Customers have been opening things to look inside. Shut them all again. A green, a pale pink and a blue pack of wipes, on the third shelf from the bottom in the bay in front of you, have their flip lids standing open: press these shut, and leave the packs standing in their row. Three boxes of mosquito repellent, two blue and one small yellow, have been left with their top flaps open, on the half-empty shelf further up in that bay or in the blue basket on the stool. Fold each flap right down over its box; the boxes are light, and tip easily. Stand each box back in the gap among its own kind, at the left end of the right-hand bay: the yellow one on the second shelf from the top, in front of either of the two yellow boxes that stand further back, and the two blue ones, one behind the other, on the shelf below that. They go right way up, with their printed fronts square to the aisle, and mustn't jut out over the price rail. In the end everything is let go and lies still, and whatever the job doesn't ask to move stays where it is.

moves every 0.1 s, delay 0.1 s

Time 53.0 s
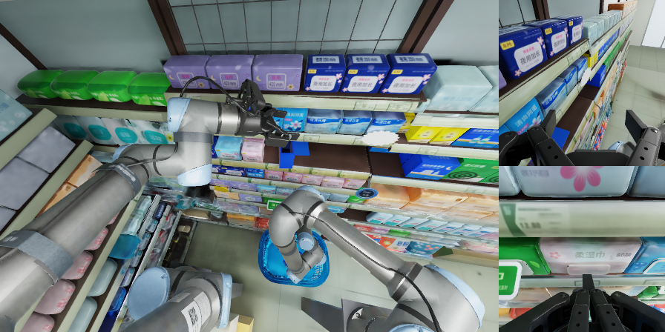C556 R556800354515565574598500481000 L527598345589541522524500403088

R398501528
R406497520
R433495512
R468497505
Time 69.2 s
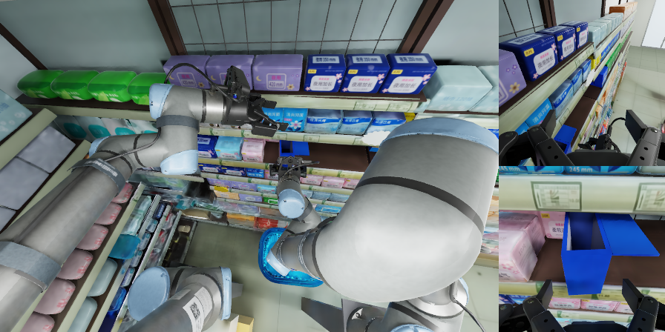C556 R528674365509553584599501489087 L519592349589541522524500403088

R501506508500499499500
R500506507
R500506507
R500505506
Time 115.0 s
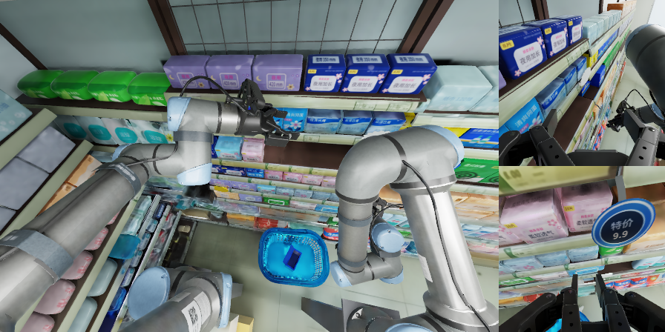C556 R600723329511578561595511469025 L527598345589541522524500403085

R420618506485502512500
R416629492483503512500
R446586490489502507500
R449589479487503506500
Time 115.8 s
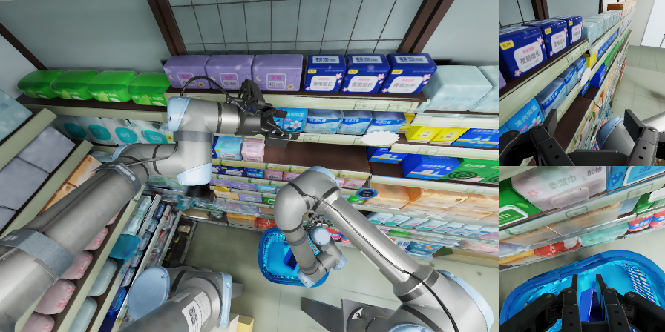C556 R557796321496595532589518458025 L527598345589541522524500403085

R466620431483507499500
R482606430485507498500
R494590435487507497500
R503572445490506496500
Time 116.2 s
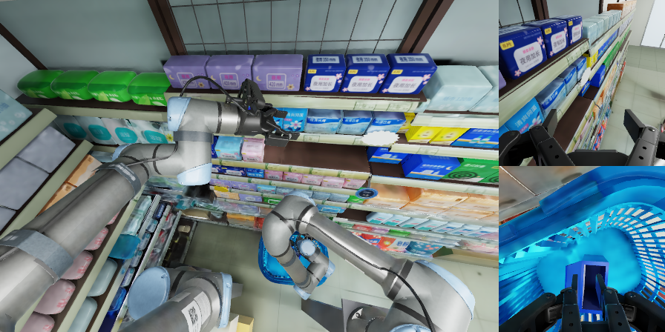C556 R547833299499599514585508448025 L527598345589541522524500403085

R506553458492504496500
R506532473496502497500
R503514488
R501503497
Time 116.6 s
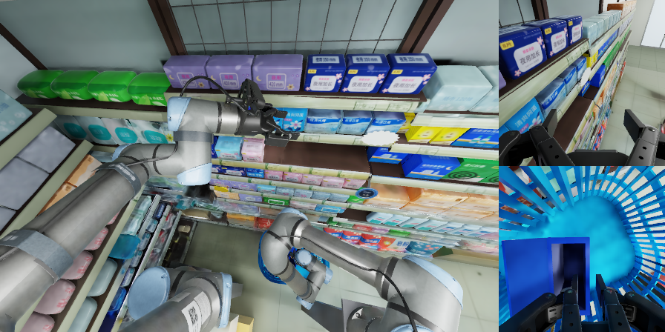C556 R549850285504600506583500444025 L527598345589541522524500403085

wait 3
R499501501
R499502501
R499503500
R501503499
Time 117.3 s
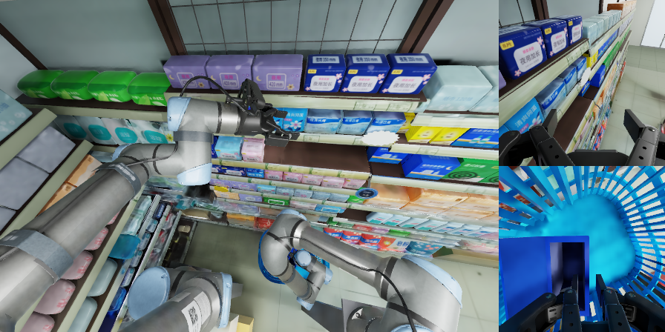C556 R549851285504600506583500444025 L527598345589541522524500403085

R501504499
R501503499
R501503499
R501503499
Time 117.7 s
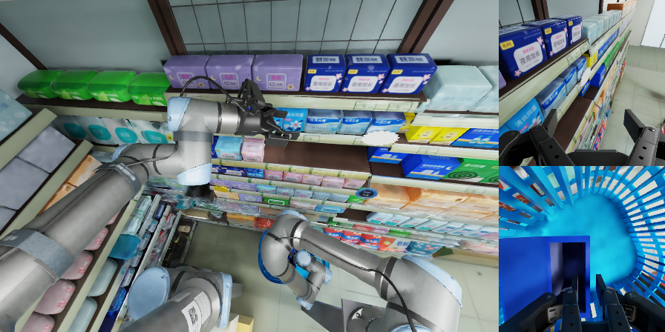C556 R549852285504600506583500444025 L527598345589541522524500403085

R501504499
R501503499
R501502498
R501502499
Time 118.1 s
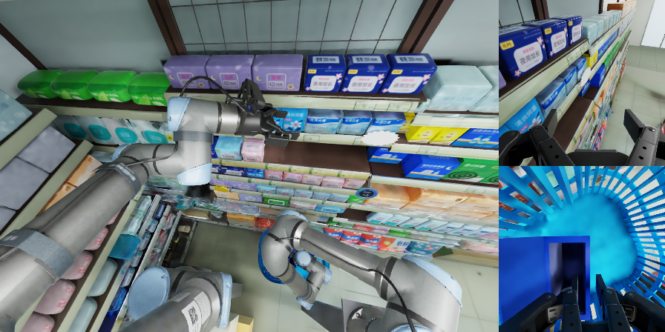C556 R549853285504600506583500444025 L527598345589541522524500403085

R501503499
R501504499
R501504499
R501504499
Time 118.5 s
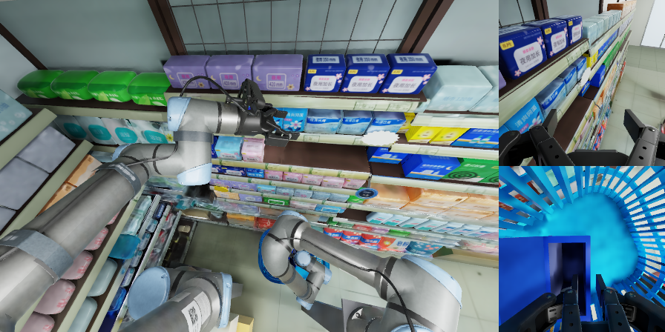C556 R549854285504600506583500444025 L527598345589541522524500403085

R501503499
R501503498
R501503498
R501503499
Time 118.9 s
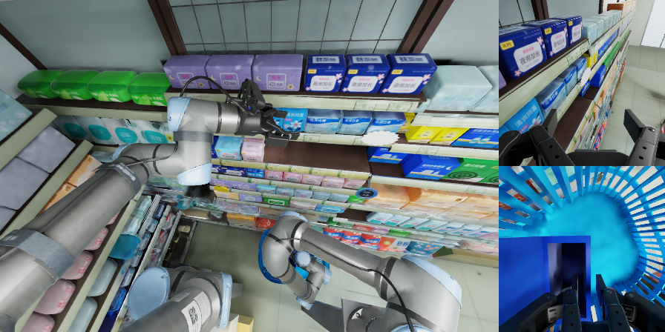C556 R549855285504600506583500444025 L527598345589541522524500403085

R501502499
R501503499
R501503499
R501504499
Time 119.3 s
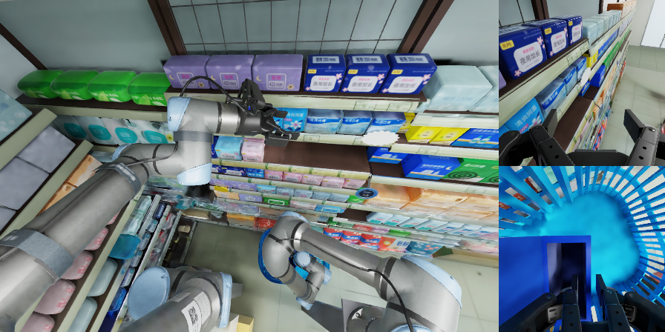C556 R549856285504600506583500444025 L527598345589541522524500403085

R501503499
R502503498
R501503499
R501503499
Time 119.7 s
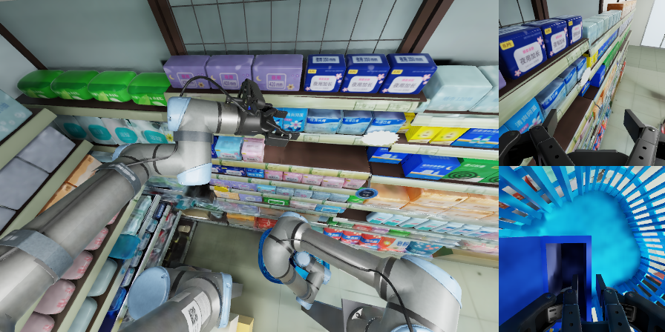C556 R549857285504600506583500444025 L527598345589541522524500403085

R500504499
R501503498
R501503499
R501502499
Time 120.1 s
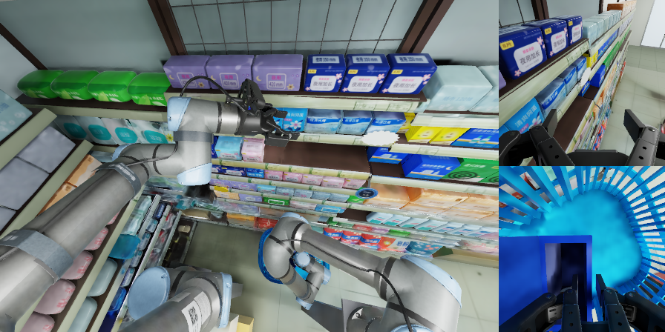C556 R548858284504600506583500444025 L527598345589541522524500403085

R501503499
R502503498
R501503499
R501503499
